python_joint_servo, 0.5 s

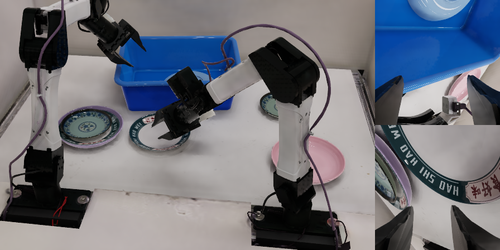R joints 54 98 53 -3 5 95, 241 60 70, 46 48 -75, -52 -54 -66, 34. L joints -5 112 100 -48 28 -48, 450 169 182, 42 -50 -76, 43 -62 65, 61. Camera -804 -146 891, 79 10 -60, 12 -99 0
right.servo_j([0.940, 1.706, 0.918, -0.045, 0.089, 1.654])
right.gripper.move(0.034)
left.servo_j([-0.079, 1.952, 1.751, -0.832, 0.489, -0.831])
left.gripper.move(0.061)

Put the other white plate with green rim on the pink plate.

right.servo_j([0.762, 1.502, 0.475, 0.422, -0.082, 1.504])
right.gripper.move(0.035)
left.gripper.move(0.060)
